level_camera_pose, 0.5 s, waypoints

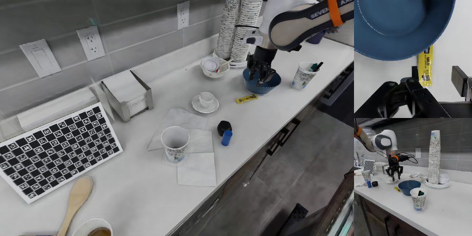R 339 478 652, 5 100 2, 37 0 -93, 46. Camera 581, 0 74 67, 100 -1 0
R585619413505600502537500407046

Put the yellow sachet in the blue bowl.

R579621412500600500537500407046
